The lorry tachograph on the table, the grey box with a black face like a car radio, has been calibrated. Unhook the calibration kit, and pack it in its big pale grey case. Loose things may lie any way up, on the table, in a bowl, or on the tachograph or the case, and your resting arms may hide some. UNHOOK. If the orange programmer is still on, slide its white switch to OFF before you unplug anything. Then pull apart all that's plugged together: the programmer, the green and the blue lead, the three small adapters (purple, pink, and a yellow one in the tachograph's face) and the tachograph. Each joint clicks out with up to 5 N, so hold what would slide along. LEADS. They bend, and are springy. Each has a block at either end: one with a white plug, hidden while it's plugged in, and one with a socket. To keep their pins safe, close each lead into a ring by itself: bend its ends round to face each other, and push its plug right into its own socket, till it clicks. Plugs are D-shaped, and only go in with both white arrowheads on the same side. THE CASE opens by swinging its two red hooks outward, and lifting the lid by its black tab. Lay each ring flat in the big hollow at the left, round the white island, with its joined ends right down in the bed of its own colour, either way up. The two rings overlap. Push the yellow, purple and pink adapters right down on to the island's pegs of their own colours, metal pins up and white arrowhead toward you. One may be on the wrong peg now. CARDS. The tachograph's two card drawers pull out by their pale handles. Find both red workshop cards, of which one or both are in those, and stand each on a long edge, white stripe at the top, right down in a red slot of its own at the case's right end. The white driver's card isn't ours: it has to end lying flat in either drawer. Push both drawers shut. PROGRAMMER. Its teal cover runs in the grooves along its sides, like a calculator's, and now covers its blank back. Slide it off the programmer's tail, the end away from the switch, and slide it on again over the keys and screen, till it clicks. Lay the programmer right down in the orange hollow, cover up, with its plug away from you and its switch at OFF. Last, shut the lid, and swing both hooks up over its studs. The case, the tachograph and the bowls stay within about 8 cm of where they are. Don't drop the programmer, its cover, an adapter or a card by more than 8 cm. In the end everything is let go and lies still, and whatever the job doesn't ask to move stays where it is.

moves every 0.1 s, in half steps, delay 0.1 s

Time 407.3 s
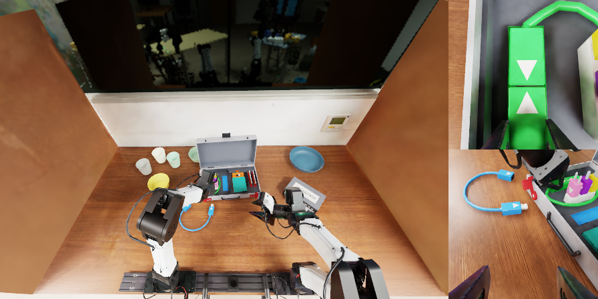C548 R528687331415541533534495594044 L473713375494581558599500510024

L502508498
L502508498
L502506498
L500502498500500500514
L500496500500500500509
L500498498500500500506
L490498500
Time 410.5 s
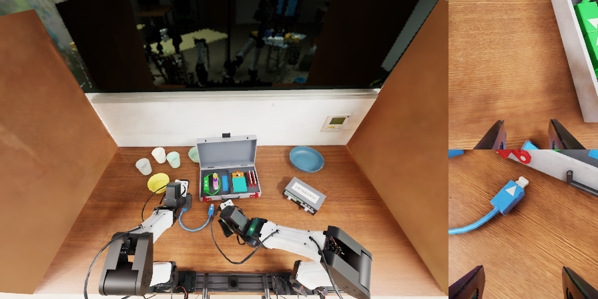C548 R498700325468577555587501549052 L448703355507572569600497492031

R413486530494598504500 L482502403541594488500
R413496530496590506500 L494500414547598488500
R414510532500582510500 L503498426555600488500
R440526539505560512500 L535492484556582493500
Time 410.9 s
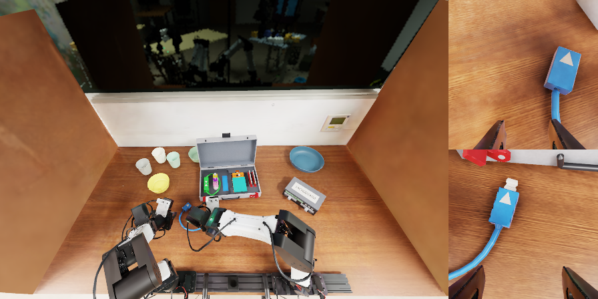C548 R486702328502585553599493508052 L436711335534568565593486466031

R462540544509538514500 L540474548564558505500
R485526531510520508500 L534468554552538506500
R489510524510512504500 L537472530526524495500
R493500520510508502500 L531478513516516491500
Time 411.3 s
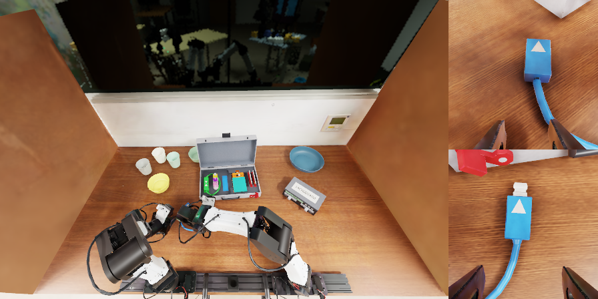C548 R481708331508585551600496491052 L438712335548556567582497443031

R491498520510508502500 L527480515514514493500
R491498518510506502500 L525480513514514493500
R493500518510506502500 L526482511512514493500
R493498516508504500500 L520484511510510494500
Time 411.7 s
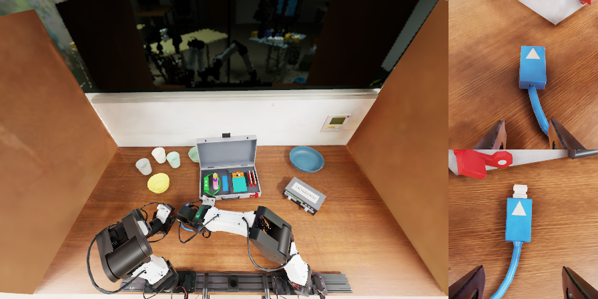C548 R481708332508585552599497490052 L440711336551554567580497441031

R495498512504504500500 L512486509508506496500
R496496508 L506490506506504498500
R500498502 L502494504
L500498504
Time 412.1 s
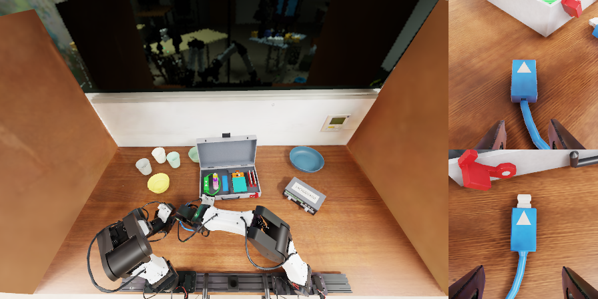C548 R480707334508583555599498488052 L442709337555550567578498438031

L498498504
L496500502
L496500502
hold
hold
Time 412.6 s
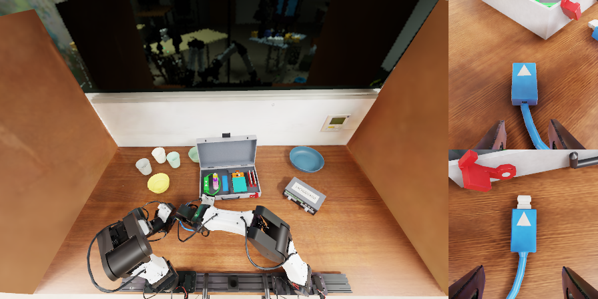C548 R480707334508583555599498488052 L442709337555549567578499437031

hold
hold
L498502500498498500522
L498502500498498500522
L498502500498498500510
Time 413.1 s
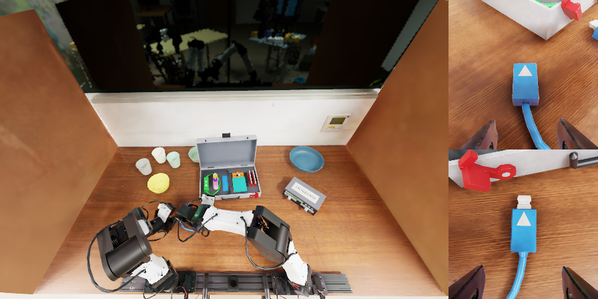C548 R480707334508583555599498488052 L442709337555549567578499437047

hold
hold
hold
R502514508 L510510510498500500500
R501528516 L519518523
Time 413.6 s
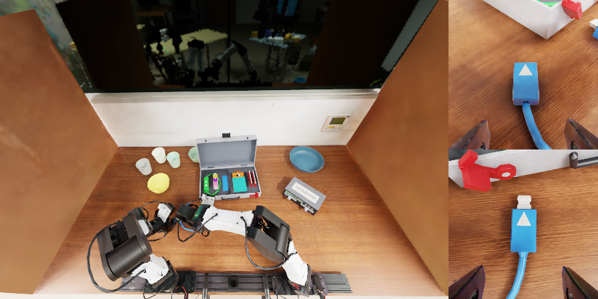C548 R480707334508583555599498487052 L441709338555550568578500437052

R503528516 L521518513494502496500
R507538514 L524522505488498491500
R508540510498498494500 L522522507492498494500
R508542510498498494500 L526522507492498494500
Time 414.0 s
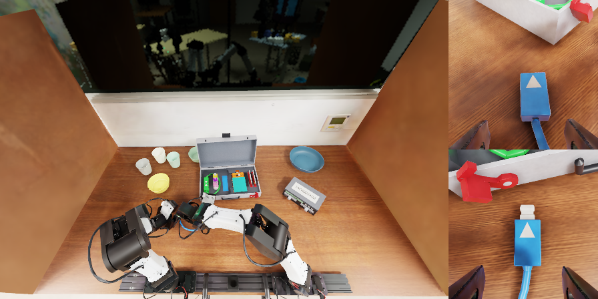C548 R480710337508583555599500486052 L443710342555549568577503436052

R510534504498498494500 L522522495488498493500
R510530504498496494500 L520522491488498493500
R508526506498496496500 L518522493490498494500
R510530508498496494500 L520522495492498494500
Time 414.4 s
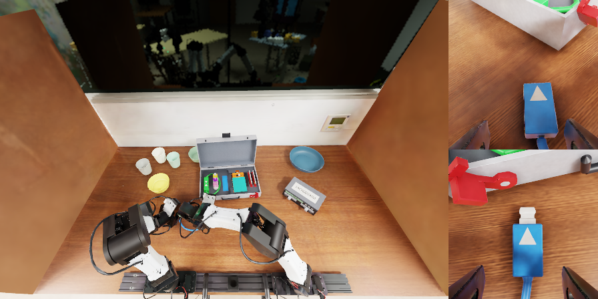C548 R480713339508583555599500486052 L445712345555549568577503436052

R512532507496498494500 L522522493492498496500
R510534504496498494500 L522524491490498496500
R508530504 L523524487488498493500
R506524500 L517522483488498493500
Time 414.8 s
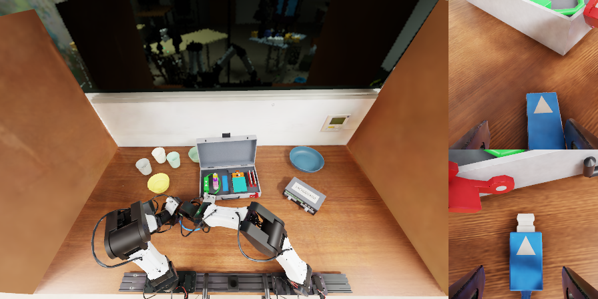C548 R480715340509583555599499485052 L447713348555548568576503436052

R506518498 L513518481490498496500
R506516496 L511514480492498496500
R504516496 L513514481492498496500
R504516498 L513514481492500496500
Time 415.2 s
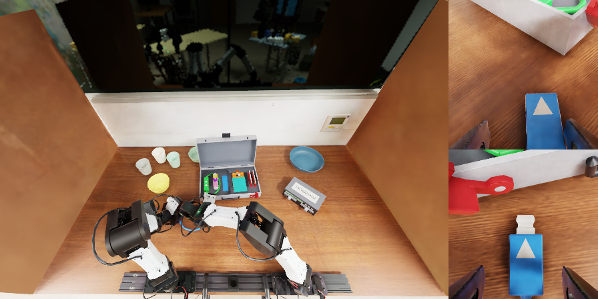C548 R480716341509583555599499485052 L447714347555549568577502436052

R504514498 L511512484494500498500
R504510498 L504506490
R502504498 L504504494
hold
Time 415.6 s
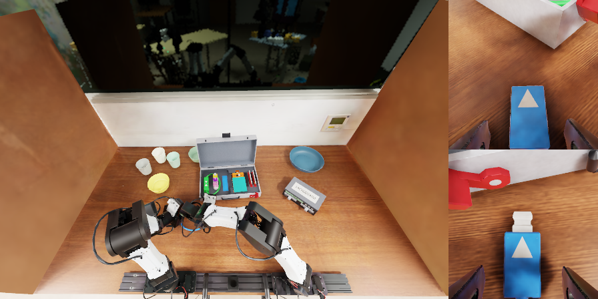C548 R481718340510583554599497487052 L448715346555550566577499436052

hold
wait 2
R500500500500500500460 L500500500500500500460
R500500500500500500460 L500500500500500500460
R500500500500500500470 L500500500500500500470
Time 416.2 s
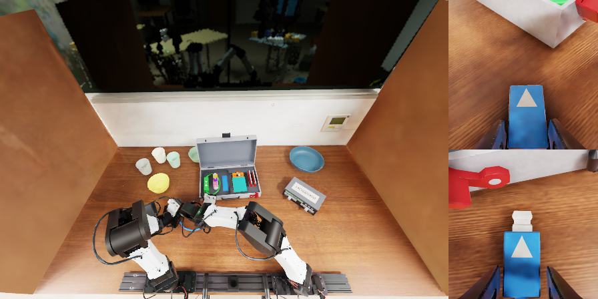C548 R481718340510583554599497487027 L449715345555550566577499436027

R502500500500500500478 L498500500500500500478
R502500500500500500478 L498500500500500500478
R502500500500500500478 L498500500500500500478
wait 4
R502472500 L500484500
R504444500500498500490 L500470500
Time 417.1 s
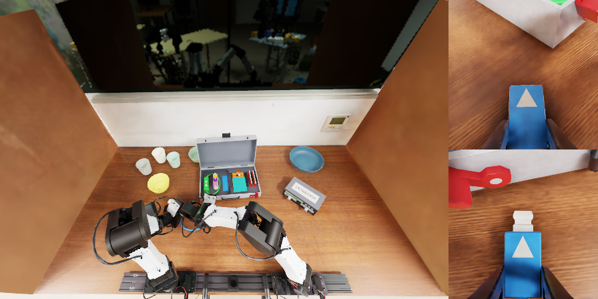C548 R481718340509583554599497487024 L449715345556551566577498436024

R508426502502478502490 L500454504
R510408506504458506490 L495442514510502504490
R512406511506438508490 L499434516514506505490
R514416509506428504490 L505430518516510507490
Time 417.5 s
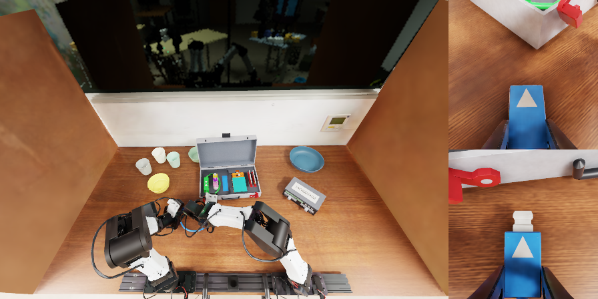C548 R484713340505584554600496498024 L450712342557553562577492436024

R518436503502420498490 L519428513518518507490
R518448497500416496490 L536428508520526507490
R516450495502412498490 L546430504522532505490
R510444492504410500490 L548430502524536503490
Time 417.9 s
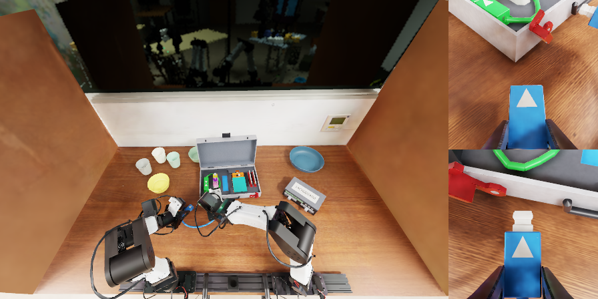C548 R490708341486585551595496532024 L455707339562554557572490431024

R506442490504408502490 L550428500524536503490
R502442490504408504490 L552428500526536503490
R502442490506408506490 L552426500528536503490
R505442486506408506490 L552428500526536501490
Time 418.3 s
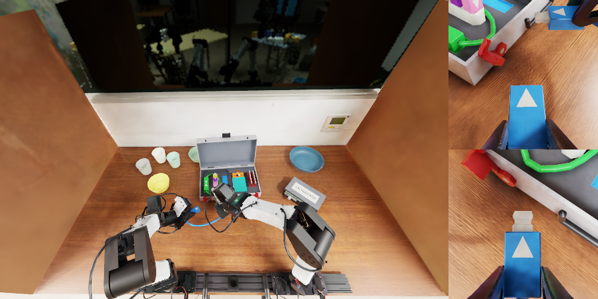C548 R495704342469586540575496566024 L464701335571554545559490420024

R507444482504406506490 L552430498524536499490
R503438486506406510490 L554430498524536499490
R494424496509406516490 L554434502524532499490
R488418505513406521490 L552436508524528497490
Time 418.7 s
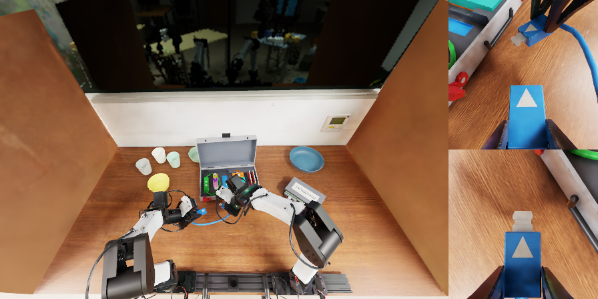C548 R502703339460590519543500590024 L473695331579553532543490410024

R490428504513406519490 L545446514522518497490
R494440502511408519490 L541454520518510497490
R498446502509408518490 L539460524514504497490
R500444508511410519490 L535470522508500496490
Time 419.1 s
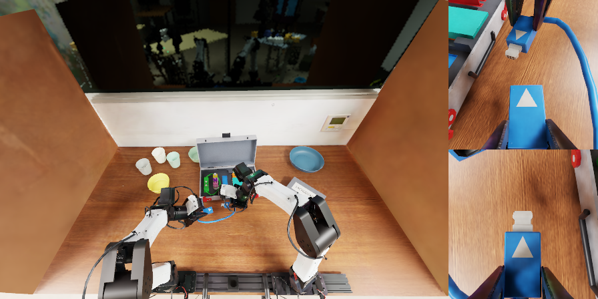C548 R507696338454589497502504600024 L480691331582551527533498406024

R489450512515434521490 L521476517
R481460511517456521490 L510480510
R480466505511476517490 L504482510
R482470505505488514490 L504482510506498498490
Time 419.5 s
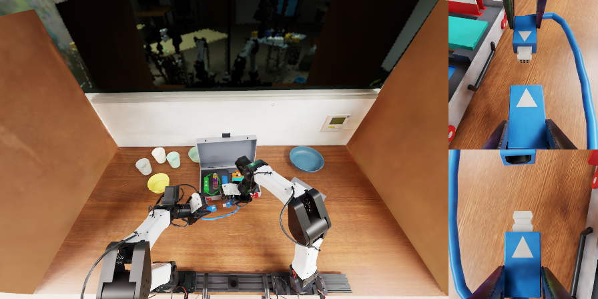C548 R508693339453587485472501596024 L483690332582550527533497406024

R484474505503494512490 L504482508506500498490
R484474505502496510490 L504482508506500498490
R488478503502498508490 L502484506506500498490
R492486502500500506490 L502486506506500498490
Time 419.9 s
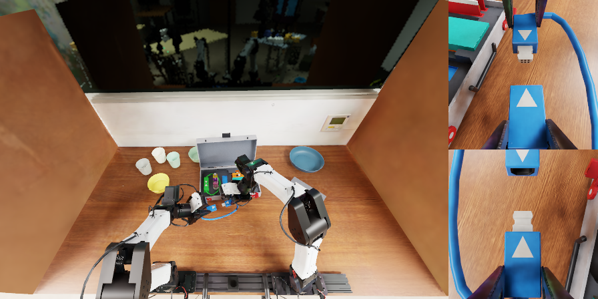C548 R507691339451586485468498595024 L483689332582550528534497406024

R496494500 L502490506
R498496500 L502494504
L502494502
L500494502
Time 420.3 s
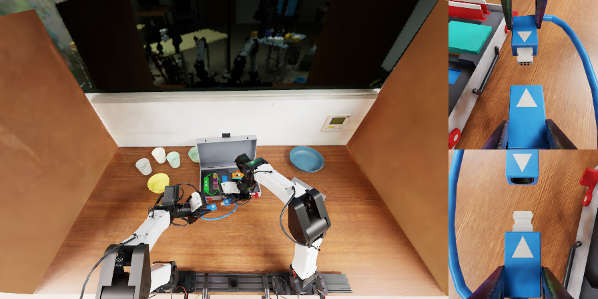C548 R506689339449585485468498595024 L484688333582549529534499406024

L500496502
L500496502
L500496502
L500496502
L500496502
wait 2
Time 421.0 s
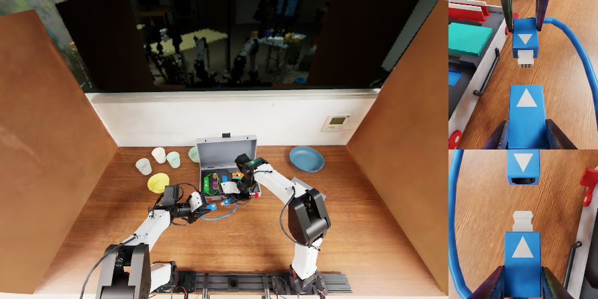C548 R506689339449585485468498595024 L484688333582549529534499406024

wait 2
L508502502502500498490
L514504505502500494490
L518508501500500492490
L520520491490500492490
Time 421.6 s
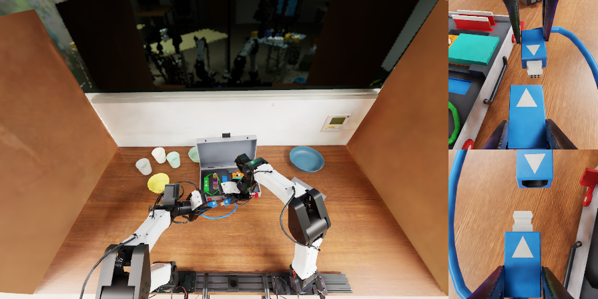C548 R506689339449585485468498595024 L485685336583545532533506406024

L521532483486498491490
L519540479482498491490
L515542479480498493490
L509540478478498495490
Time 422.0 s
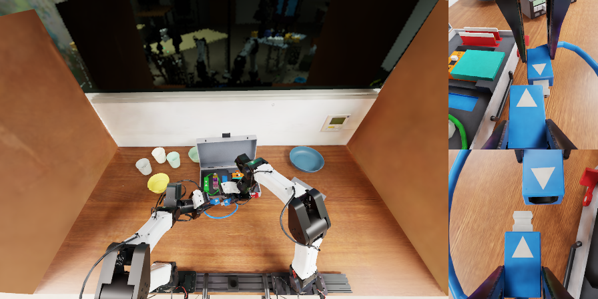C548 R506689339449585485468498595024 L488684337585540534533509406024

L505538476480498497490
L503536476482498499490
L503534478484500499490
L501534480486500499490
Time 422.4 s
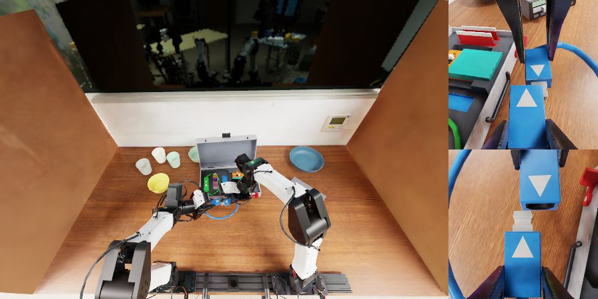C548 R506689339449585485468498595024 L488685337586540533534506406024

L501534480486500499490
L501528484488500501490
L500516490494500502490
L500506496
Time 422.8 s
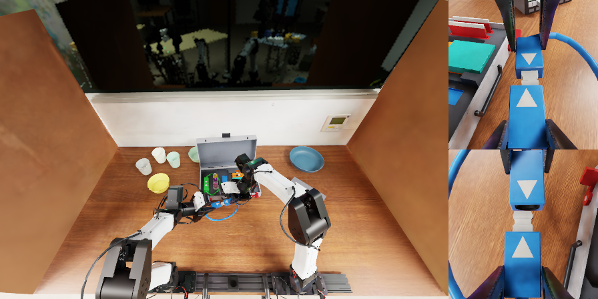C548 R506689339449585485468498595024 L488688335586541531534501406024

L500506496
L500504498
hold
hold
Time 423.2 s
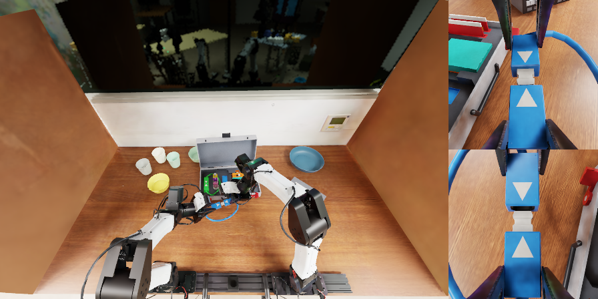C548 R506689339449585485468498595024 L489688335586541530533500406024

hold
L500500502
L504500502
L506500502
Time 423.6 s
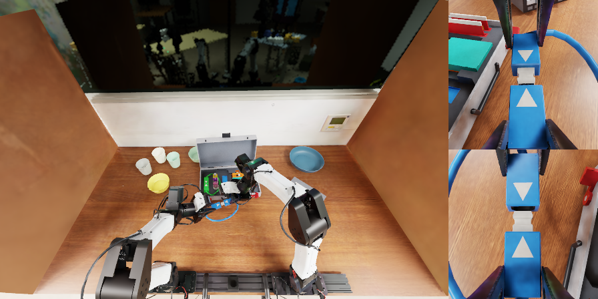C548 R506689339449585485468498595024 L489689335586542531533500406024

L506500504498500498490
L506498506
L506498506
L508496506
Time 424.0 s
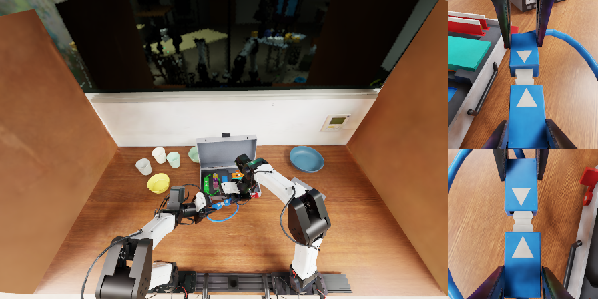C548 R506690339449585485468498595024 L489689335586542530534499406024

L508496506
L508496504
R496498498 L506496504
R496498498 L504494502
